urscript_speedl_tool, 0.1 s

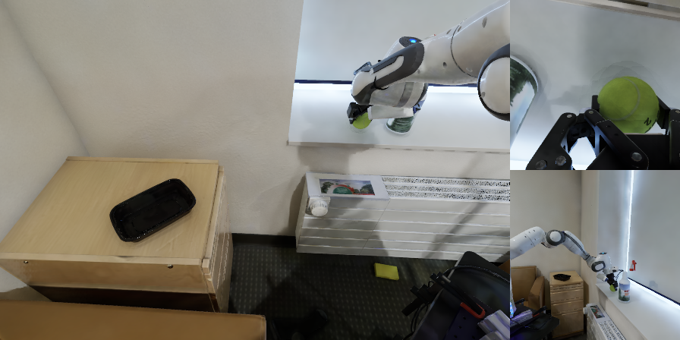R 394 567 835, -4 94 35, -100 0 -10, 65. Camera 605, 0 70 71, 100 0 0

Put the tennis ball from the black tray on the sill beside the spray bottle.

speedl(in_tool([0.002, -0.001, 0.015, 0.00, 0.00, 0.00]), a=5)
rq_move(181)
